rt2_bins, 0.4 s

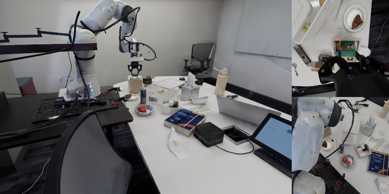R 470 430 183, -1 -2 -100, -97 24 0, 61. Camera -42 -1002 580, 37 84 -39, 92 -40 0

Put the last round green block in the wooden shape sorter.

0 128 128 101 129 129 126 196
